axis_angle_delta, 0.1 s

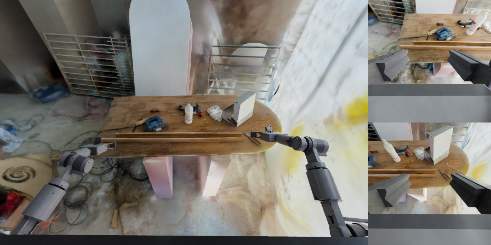R 739 -453 416, 73 -1 -68, 0 -100 2, 74. L 694 474 367, 74 0 -67, 1 -100 1, 74. Base. Camera 105 -1 1161, 70 1 -72, 1 -100 0

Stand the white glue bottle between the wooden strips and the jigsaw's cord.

right position: 0.0 0.0 0.0
left rotation: 0.40 0.74 0.54 0.1
base: 1.0 -0.2 -0.2
